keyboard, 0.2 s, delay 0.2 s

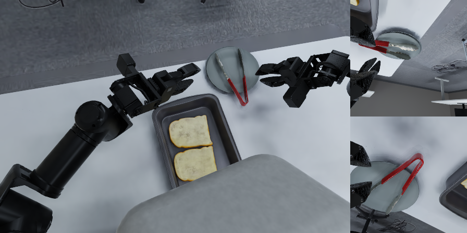R 305 795 421, -46 82 33, -66 -57 49, 27. L 60 690 369, 71 47 53, 38 -88 28, 47. Camera 873, 0 95 32, 100 0 0

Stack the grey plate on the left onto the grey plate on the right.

R> r11 i1 j1 z13 L> a1 r11 s1 z2
